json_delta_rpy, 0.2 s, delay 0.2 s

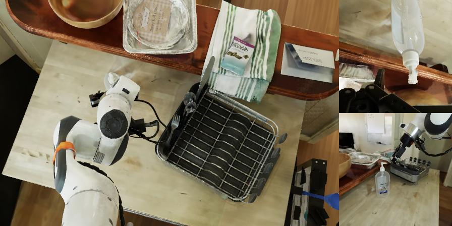R 610 170 290, 51 24 -83, -41 91 1, 84. Camera 221 -96 1518, 28 6 -96, 22 -98 0

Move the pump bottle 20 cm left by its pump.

{"arm": {"position": {"x": -0.1, "y": 0.4, "z": -0.2}, "rotation": {"roll": 0.3, "pitch": 0.2, "yaw": 0.1}}}
